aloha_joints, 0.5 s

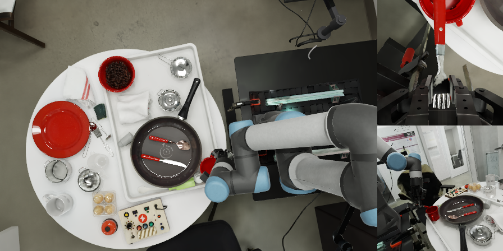R joints -178 -93 152 -130 -106 -38, 190 71 194, -31 -29 -91, 67 -74 0, 22. Camera 354 -11 1371, -2 -5 -100, -99 14 1
[-3.115, -1.628, 2.660, -2.260, -1.851, -0.665, 0.25]

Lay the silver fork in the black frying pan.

[-3.116, -1.690, 2.637, -2.178, -1.852, -0.664, 0.00]
